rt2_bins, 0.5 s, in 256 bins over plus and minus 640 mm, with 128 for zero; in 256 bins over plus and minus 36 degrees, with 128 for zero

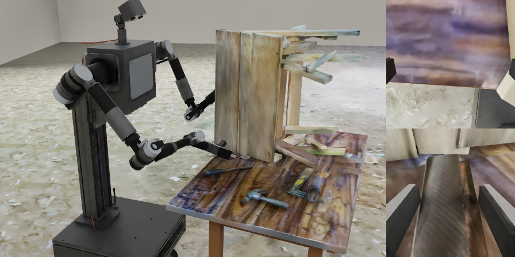R 485 139 46, 48 74 -48, 85 -53 2, 40. L 481 420 104, 4 -1 -100, 0 -100 1, 82. Camera 950 -1679 866, -32 88 -34, 94 34 0

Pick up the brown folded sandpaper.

0 127 125 132 128 128 128 140 128 128 128 128 128 128 0
